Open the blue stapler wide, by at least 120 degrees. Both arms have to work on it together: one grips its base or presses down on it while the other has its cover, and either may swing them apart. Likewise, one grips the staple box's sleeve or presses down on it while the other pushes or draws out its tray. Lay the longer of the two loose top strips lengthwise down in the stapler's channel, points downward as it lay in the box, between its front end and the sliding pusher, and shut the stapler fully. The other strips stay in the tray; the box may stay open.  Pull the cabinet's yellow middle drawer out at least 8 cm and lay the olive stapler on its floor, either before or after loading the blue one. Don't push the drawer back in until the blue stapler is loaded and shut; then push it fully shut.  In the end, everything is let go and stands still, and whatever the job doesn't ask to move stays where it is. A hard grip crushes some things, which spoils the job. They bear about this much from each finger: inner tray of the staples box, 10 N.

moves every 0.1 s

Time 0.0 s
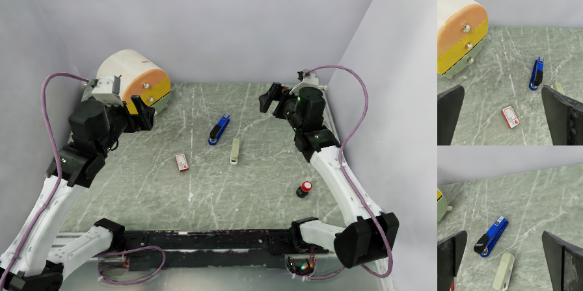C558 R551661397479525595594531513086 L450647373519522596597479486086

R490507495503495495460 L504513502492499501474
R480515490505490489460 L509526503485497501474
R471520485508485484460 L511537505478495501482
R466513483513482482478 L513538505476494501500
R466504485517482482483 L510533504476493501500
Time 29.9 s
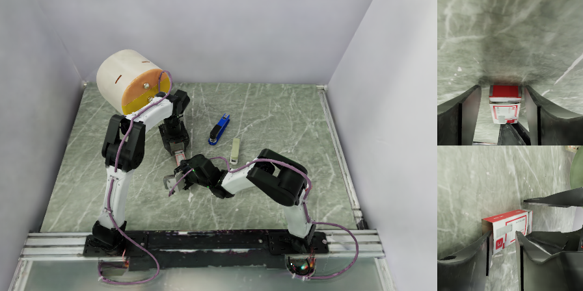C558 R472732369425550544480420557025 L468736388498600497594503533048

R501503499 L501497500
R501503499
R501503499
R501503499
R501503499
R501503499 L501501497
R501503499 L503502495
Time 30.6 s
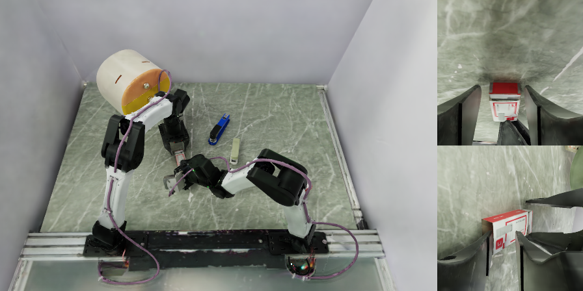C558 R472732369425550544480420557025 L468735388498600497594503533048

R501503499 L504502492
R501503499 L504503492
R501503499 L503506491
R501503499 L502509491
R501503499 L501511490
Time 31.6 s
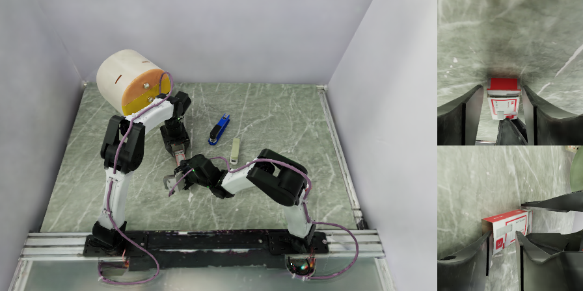C558 R472732369425550544480420557025 L469736386498600497594502533042

R501503499 L499501500500500500495
R501503499
R501503499
R501503499
R501503499
R501503499 L499499501500500500495
R501503499 L499499501500500500495
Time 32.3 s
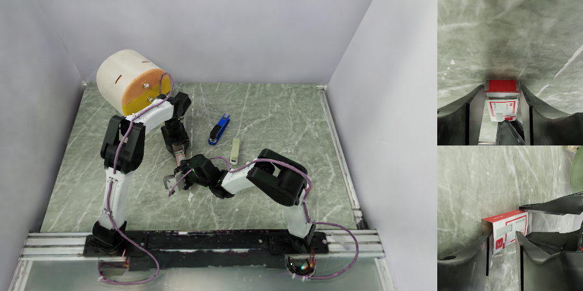C558 R472732369425550544480420557025 L470736386499600497594502533037

R502503499 L499499501500500500495
R501503499 L499499501500500500508
R501503499
R501503499
R501503499
R501503499
R502503499
R501503499
R501503499
R501503499
R501503499
R501503499
R501503499
R502503499
R501503499
R501503499
R501503499
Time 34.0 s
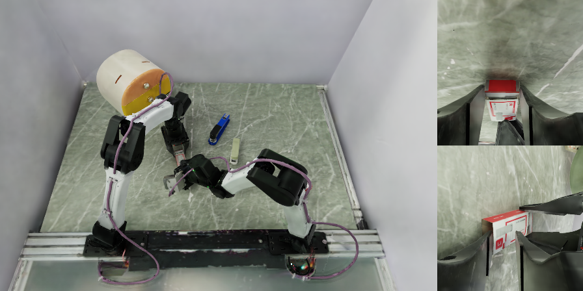C558 R472732369425550544480420557025 L470736386499600497594502533037

R501503499
R501503499
R501503499
R501503499
R501503499 L500500501501500500514
R501503499
R501503499
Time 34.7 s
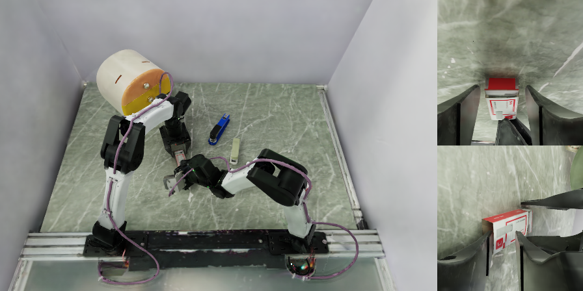C558 R472732368425550544480420557025 L470736386499600497594502533050

R501503499 L500501500500500500495
R501503499 L500501500500500500495
R501503499 L500501500500500500495
R501503499 L500501500500500500495
R501503499
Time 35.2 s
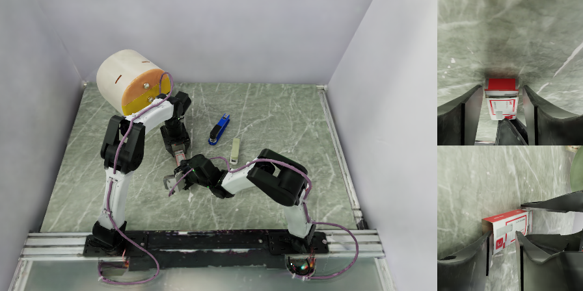C558 R472732368425550544480420557025 L470736386499600497594502533043

R501503499
R501503499
R501503499
R501503499
R501503499 L499500502
R501503499 L498500504
R501503499 L499500504
R501503499 L500500503
R501503499 L499502501500500501495
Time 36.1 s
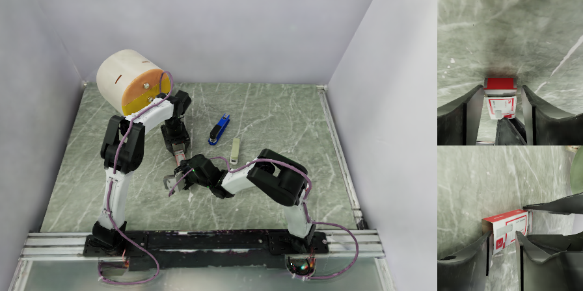C558 R472732368425550544480420557025 L470735387499600498595501533041

R501503499 L499502500500500501495
R501503499 L499502500
R501503499 L500502500
R501503499 L500502500
R501503499 L500502500
R501503499 L500502500499500500495
R501503499 L500502500499500500495
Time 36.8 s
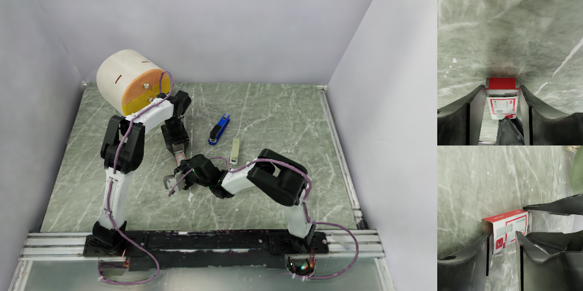C558 R472732368425550544480420557025 L469735386499600498595502532037

R501503499 L500502500499500500495
R501503499 L500502501500500500508
R501503499 L501502501
R501503499 L501502501
R501503499
R501503499
R501503499
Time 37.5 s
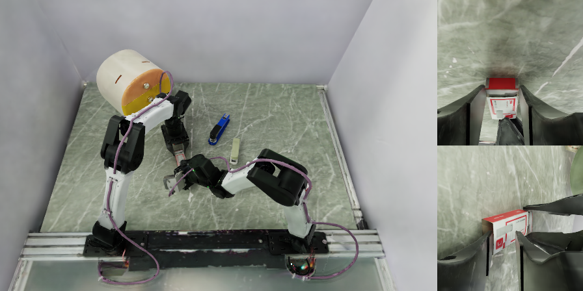C558 R472732368425550544480420557025 L469735386499600498595502532037

R501503499
R501503499
R501503499
R501503499
R501503499
R501503499
R501503499
R501503499
R501503499
R501503499
R501503499
R501503499
R501503499
R501503499
R501503499 L500501500500500500514
R501503499 L500501500500500500505
R501503499
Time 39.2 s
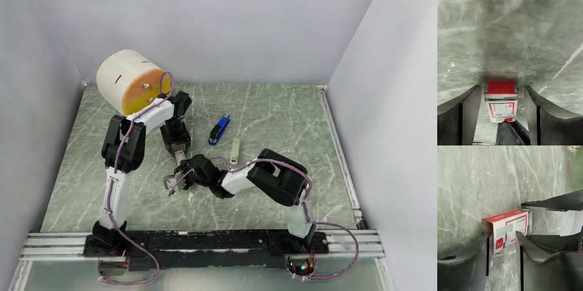C558 R472732368425550544480420557025 L470736387498600498595502532045

R501503499 L499497498500500500495
R501503499 L499496498
R501503499 L499496498
R501503499 L499496498
R501503499 L498497500
R501503499 L498497503
R501503499 L498497503
R501503499 L499497503
R501503499 L499497503500500500495
R501503499 L499497503500500500495
R501503499 L498497503500500500495
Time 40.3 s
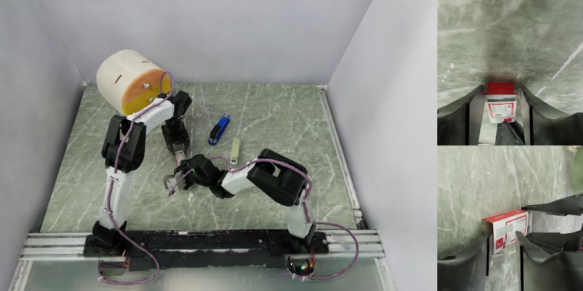C558 R472732368425550544480420557025 L470736387499600498595502532038

R501503499 L498498502
R501503499 L499499502
R501503499
R501503499
R501503499 L500502500
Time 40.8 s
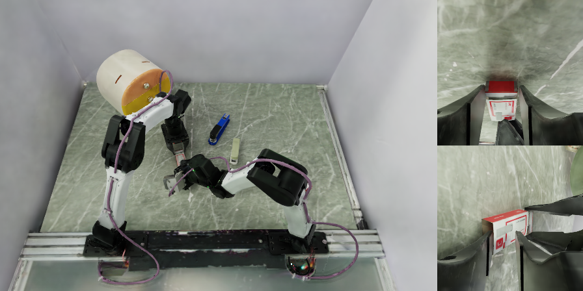C558 R472732368425550544480420557025 L469735388499600498595502533036

R501503499 L500502500
R501503499 L500502499
R501503499 L500502499
R501503499
R501503499
R501503499 L500502499500500500495
R501503499 L500502500500500500495
R501503499 L500501499500500500495
R501503499 L500501498499500500495
R501503499 L500501498499500500495
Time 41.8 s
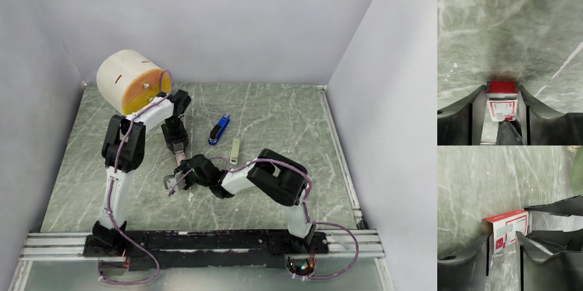C558 R472732368425550544480420557025 L469735388498600498595502532033

R501503499 L500501499499500500495
R501503499 L500501499500500500508
R501503499
R501503499
R501503499
R501503499
R501503499
R501503499
R501503499
R501503499
R501503499
R501503499
R501503499
R501503499
R501503499
R501503499 L500502499
R501503499 L499501500
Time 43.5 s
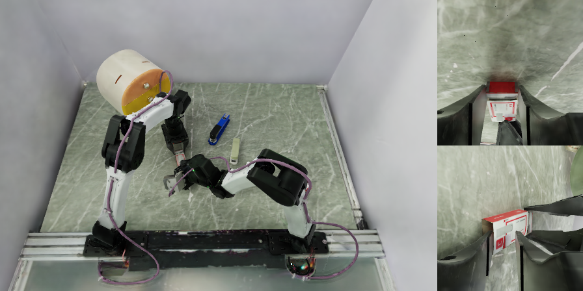C558 R472732368425550544480420557025 L469736388499600498595502532034

R501503499 L498502502
R501503499 L498502505
R501503499 L497502507
R501503499 L496502510
R501503499 L496502512
R501503499 L495502515
R501503499 L494502517
R501503499 L493502520
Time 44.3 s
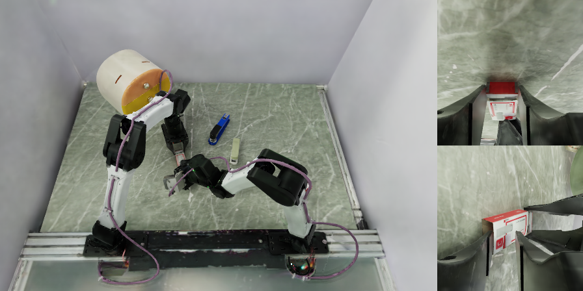C558 R472732368425550544480420557025 L469736388500600495595502532034

R501503499 L493502523503499501500
R501503499 L493502522504499501500
R501503499 L493501522505499502500
R501503499 L493501522506499502500
R501503499 L493501523507499502500
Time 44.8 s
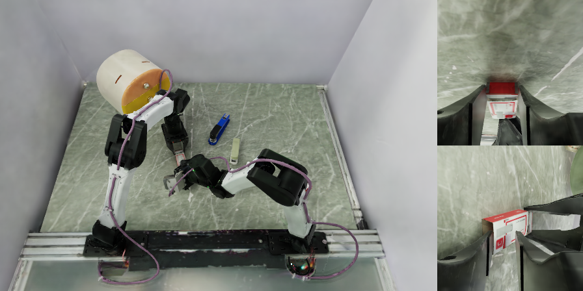C558 R472732368425550544480420557025 L469736388501600491595502532034

R501503499 L493501523507499502500
R501503499 L493501522507499502500
R501503499 L493501522507499502500
R501503499 L494501518507499502500
R501503499 L497500514506500502500
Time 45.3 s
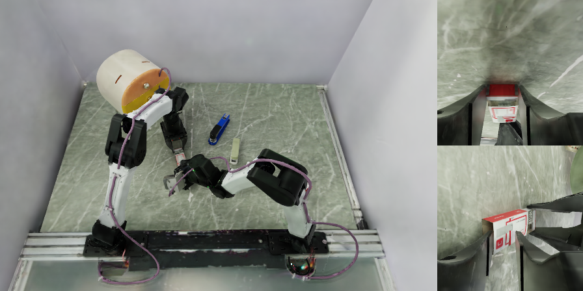C558 R472732368425550544480420557025 L468736391500600493595502532034

R501503499 L498500511505500502500
R501503499 L498499510505500502500
R501503499 L499500506503500501500
R501503499 L501499502
R501503499
R501503499
R502499497
R502495495
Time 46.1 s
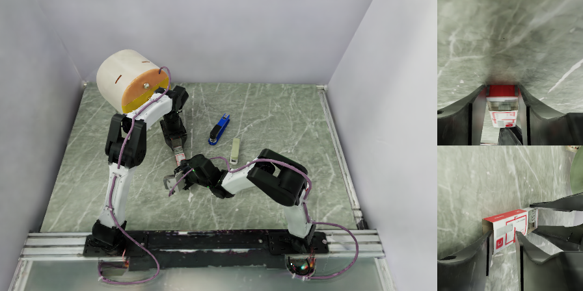C558 R473732368425550544480420557025 L467736393499600496595502532034

R504494489
R505494483
R506492481 L500500500
R506490481 L500500499
R512483492 L501500491497500499500
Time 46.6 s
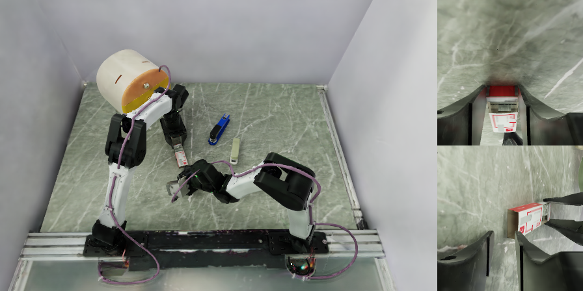C558 R476732363427553542477422559025 L467736396498600501594502533034

R517476502502500503500 L501500488495500499500
R522469511502503504500 L501500488495500498500
R523462517502506506500 L501500488495500498500
R521460522501513510521 L502500488495500498514
R516457525501518514521 L502500488495500499514
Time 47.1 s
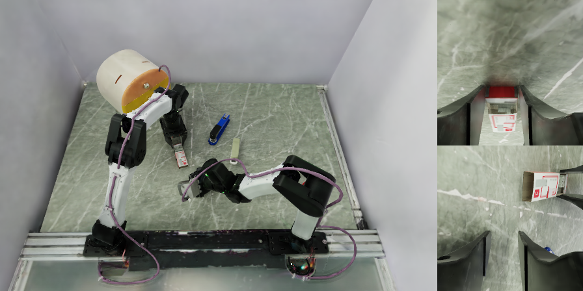C558 R489731360433561542477429566038 L467736397498600502594501533041

R509457525501522517514 L501500487495500499511
R509460526500526517500 L502500483493501499500
R507459528501528518500 L502488483493501499500
R506457530502529519500 L502476483493501499500
R504456532503530519500 L495468485494501499500
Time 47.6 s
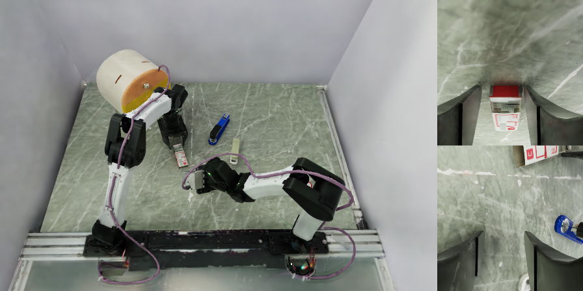C558 R497730362443564552500437578046 L465736395496600499594504533047

R501454533503530520500 L490460491497501498500
R499452535503530520500 L481457494500501497500
R496450536504530520500 L473455494502501497500
R495449537504530520500 L476456483510505496509
R492447539505531521500 L482463468515509496509
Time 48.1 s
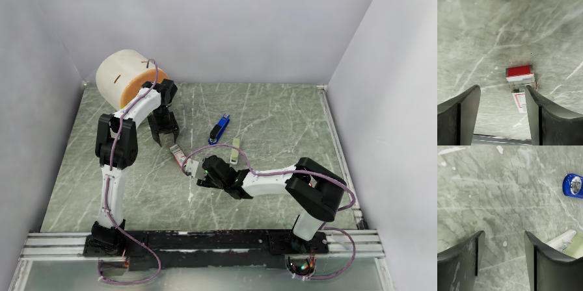C558 R504731364460569560527446580045 L457728390497600498595503532053

R489445542506531523500 L494473460521512497506
R485444543508531523500 L503477471528514496500
R484446544508530523500 L512483482531514496500
R484448543508530522500 L519489484531515496500
R484449543507530522500 L524490487531515496500
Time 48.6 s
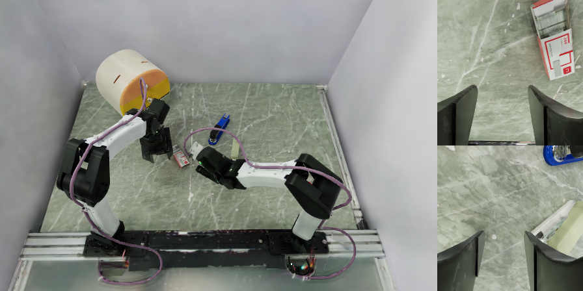C558 R507727369477572565556455570045 L456723371501597522598495518056

R484449543507530522500 L524490488531515496500
R484450544508530522500 L526487490532514496500
R485452543508530522500 L527486491532513496500
R485454543508529521500 L528486491531513496500
R484455543508529520500 L529485491531512496500
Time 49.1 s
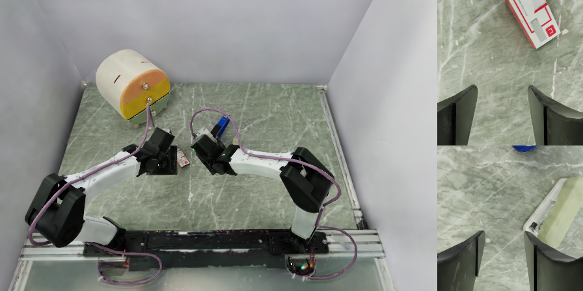C558 R509724374494577564579465550046 L463724360509586550600491497056

R483455544508529520500 L530485491531511496500
R483456544508529520500 L531484490531511496500
R484457544508529519500 L532483491531510495500
R484458544508529518500 L533482492531510495500
R484460545507529518500 L535482494531509494500
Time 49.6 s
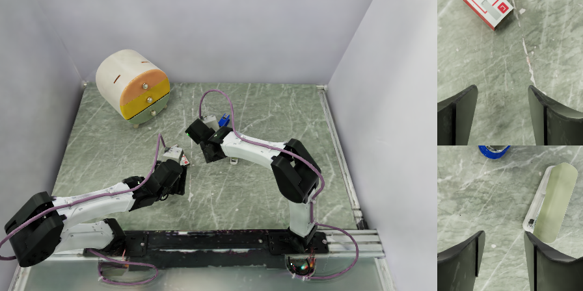C558 R510721379509582556594474522046 L474724351522567571597494476056

R483461545507528517500 L537480495531509493500
R484463544507528517500 L541480496530508493500
R482464543507527517500 L544479497530508492500
R480466541507525517500 L540494500526506492500
R479468540507523516500 L531504502522504492500
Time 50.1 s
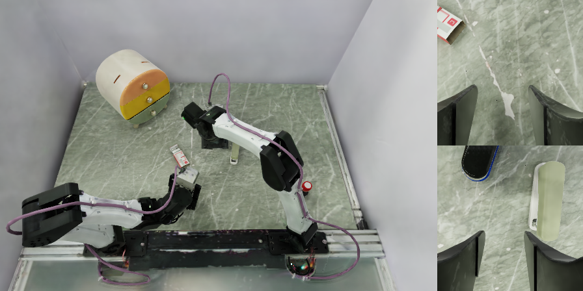C558 R509718385521586546598480494046 L486726346534547582592503460056

R480470538507519515500 L524506505517501491500
R481472539507520515500 L521492506513500488500
R481474541506521516500 L520479506510500487500
R483479542508518515500 L513480503507500490500
R487485539509513513500 L510483502505500493500
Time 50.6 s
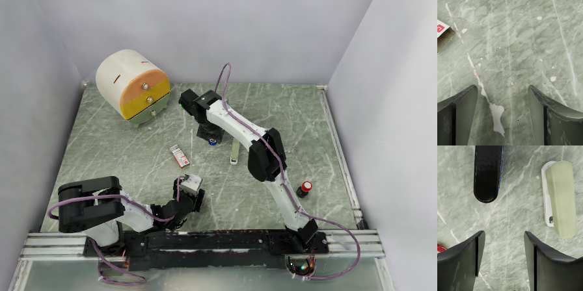C558 R506717392526591534594485468046 L490730347536535586592504460056

R491488533510509511500 L507488500504501495500
R488485534511505511500 L506492499503501497500
R484483538514504512500 L505494499502501497500
R483482541515503512500 L503496499
R484483540515503511500
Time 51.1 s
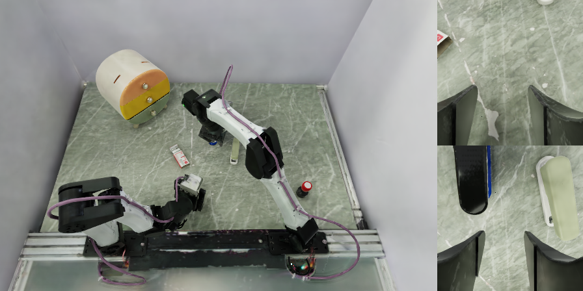C558 R508721392529592527590483461046 L492727347538531587591502460056

R484483541515502511500
R484482540515501511500
R484479538516500511500
R484477537516500511500
R483476536517499511500
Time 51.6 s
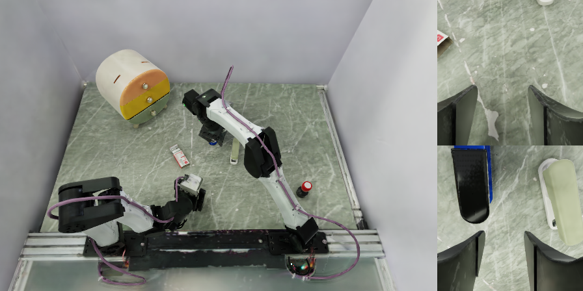C558 R508723393529592525590483459046 L492727347538531587591502460056

R483476536517499511500
R484476536517499511500
R484476535516499510500
R485477532515499509500
R486479527513498508500
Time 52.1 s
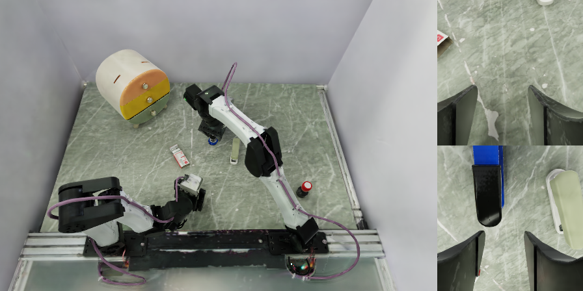C558 R506719398524592531590491457046 L492727347538531587591502460056

R489489518510498505500
R493494511506498503500
R495495507505499502500
R498497503
hold
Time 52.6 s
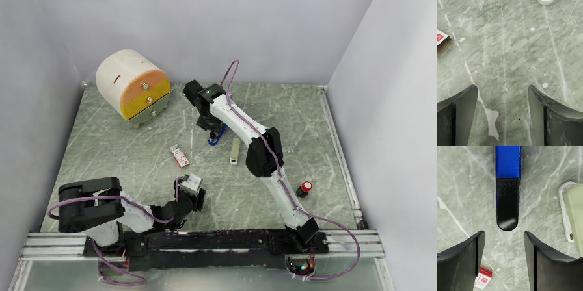C558 R504717402520590538591498458046 L492727347538531587591502460056

R500502498
R500503497
R500502497
R500501498
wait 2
R504507504
R508514509
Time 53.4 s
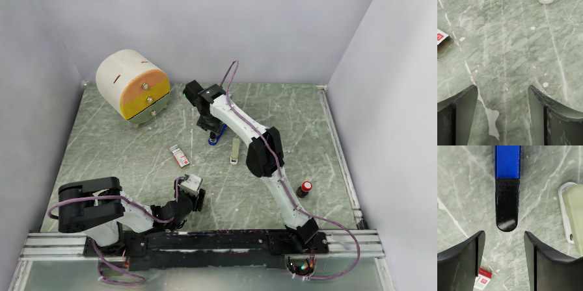C558 R504718402520590538591497458046 L492727347538531587591502460056

R509520511
R509520514
R506516515
R502514514
R500514511
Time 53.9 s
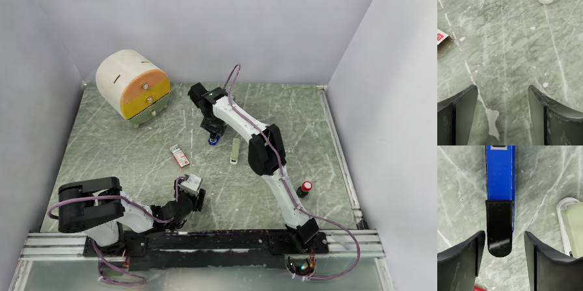C558 R507724406521590538590496457046 L492727347538531587591502460056

R500516509
R500513507
R500511506
R499508504
R499508503
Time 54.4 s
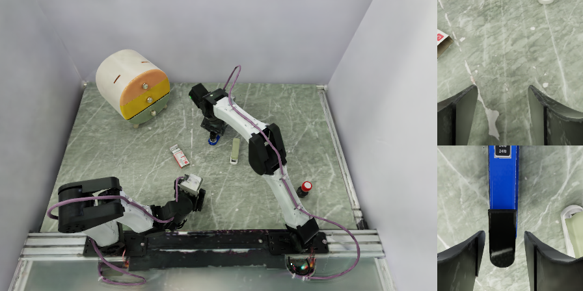C558 R508726407521590539591498458046 L492727347538531587591502460056

R499508502498500500494
R500508501498500500494
R499508501498500500487
R499508501498500500487
R499507501498500500487
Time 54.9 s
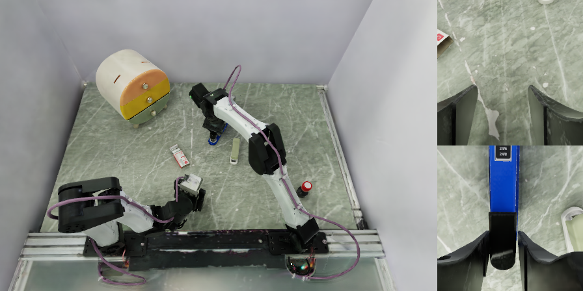C558 R508726408521590539590498457029 L492727347538531587591502460056

R499506499498500500487
R500503498499500500487
R500502498499500501494
R500503498499500500494
R498503490499500500494
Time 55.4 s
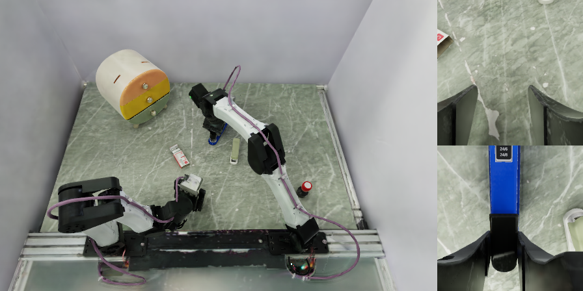C558 R507727408521590539590497457028 L492727347538531587591502460056

R497503483499500500504
R496503475
R496498470
R493496465
R490495464
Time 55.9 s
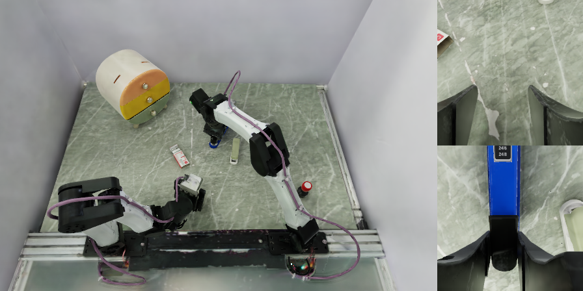C558 R508729404521590538590497457028 L492727347538531587591502460056

R489495463497500501500
R490495464496500502500
R491495464494500504500
R491496462493500504500
R490497460492499504500
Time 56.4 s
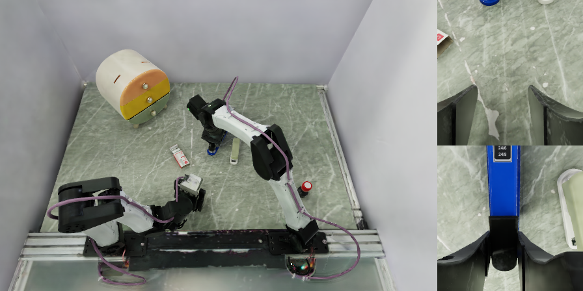C558 R506729395519592535590498457028 L492727347538531587591502459056

R489497459492499504500
R489497457491499505500
R489498456490500505500
R490498456489500505500
R490498456488500505500
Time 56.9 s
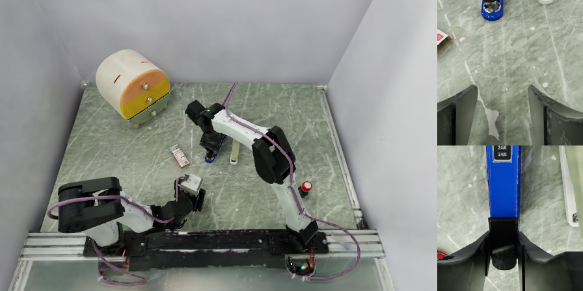C558 R504729386515595529591499458028 L492727347538531587591502459056

R491499454488500505500
R491499452487500505500
R491499450488500504500
R491499451489500504500
R493499459491500502500
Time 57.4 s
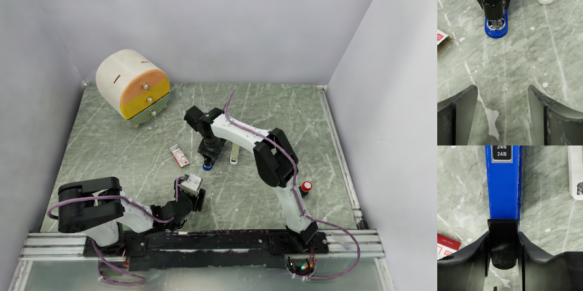C558 R502729377510597521591499459028 L492727347538531587591502459056

R494498461492500502500
R495498465493501502500
R496498465493501502500
R496497469494501502500
R496497472494500501500
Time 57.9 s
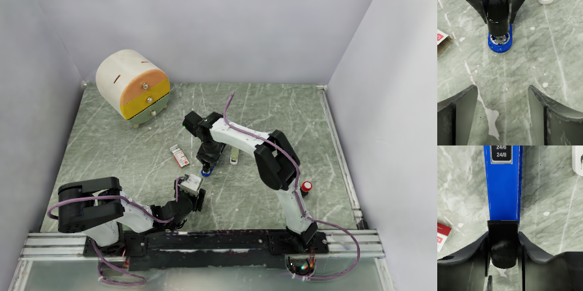C558 R501729371509598517591499459028 L492727347538531587591502459056

R496498473495500501500
R497498472495500501500
R496498469494500501500
R496498469494500501500
R497497473495500501500
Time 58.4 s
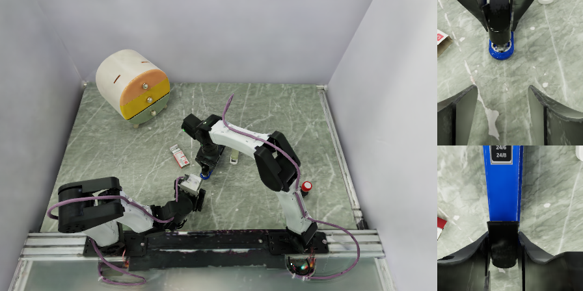C558 R500730368508598516591499460028 L492727347538531587591502459056

R498497476495501501500
R499497478496501501500
R499497481496501500500
R499497481496501500500
R499497481497500500500
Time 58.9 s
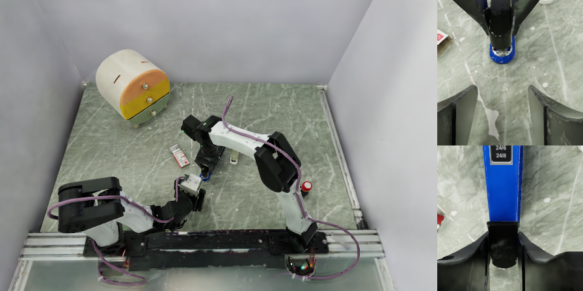C558 R500730366507599515591499459028 L492727347538531587591502459056

R500497483497500500500
R501497487
R502497495
R503498502
R504499503
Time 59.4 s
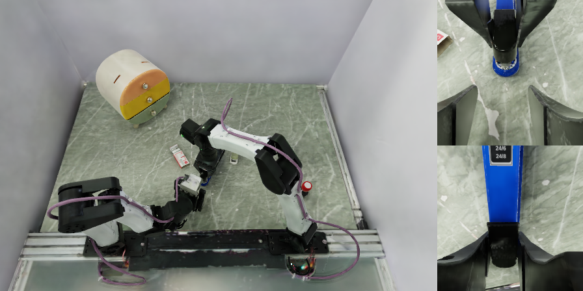C558 R499729361507599511591498460028 L492727347538531587591502459056

R504499503
R503499503
R503499502
R503499502
R503499502
R502499503
R502499503
R501499503
R500499502
R500499502
R500499502
R500499502
R500499502
R500499502
R500499502
R500499502
R500499502
R500499502 L504503506
R500499502 L507505512
R500499502 L511507518
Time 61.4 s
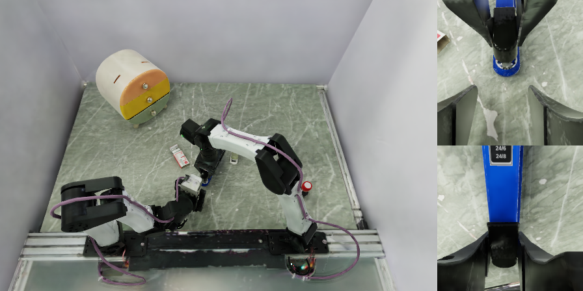C558 R499729361507599511591498460028 L492729347538532587591503459056

R499499502 L515506522
R499499502 L516499519
R499500502 L519495518502501496500
R499500502 L517495517502501497500
R499500502 L516497518502500497500
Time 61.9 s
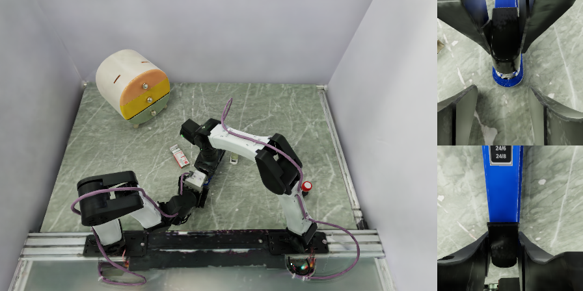C558 R500729361508599511591497460028 L494732352538533586591503459056

R498500501 L515497517502500497500
R498500501 L514498515502500497500
R498500501 L513498515
R499500502 L511500514
R499499502 L510502514
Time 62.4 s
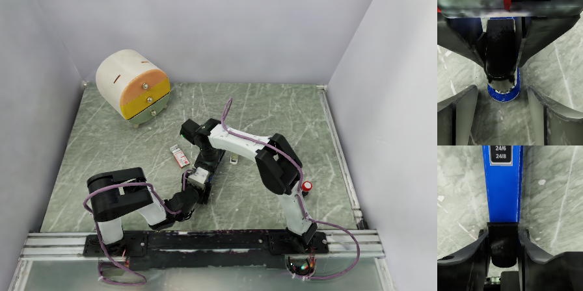C558 R500729361508599511591497460028 L497733355539532587591502459056

L508502512
L506502510
L505502508
L504502507
R498499501 L504502507
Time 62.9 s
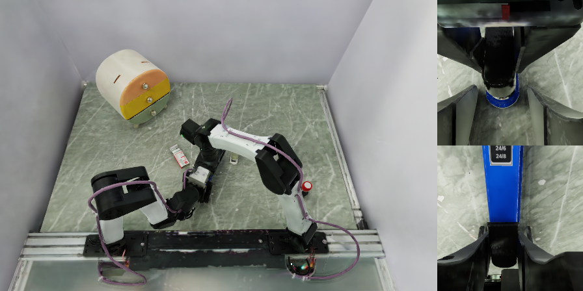C558 R500729361508599511591497460028 L498733356539531587591501458056

L504502506500499501460
L503502505500499501460
L501502502499500501460
R498500500 L500502501499500501464
R498500499 L500502500499500501464
